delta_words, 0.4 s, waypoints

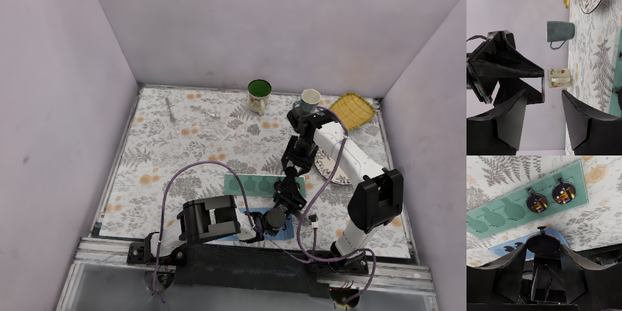R 208 803 372, -1 100 3, 89 2 -45, 44. L 200 814 342, 60 0 80, -1 100 1, 48. Camera 937, 0 88 47, 100 0 0

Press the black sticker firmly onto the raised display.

R right 105 down 30 away 78 tipnear 1 ccw 2 tipright 1 close 10 L left 17 up 2 near 6 tipnear 1 tipleft 1 open 1
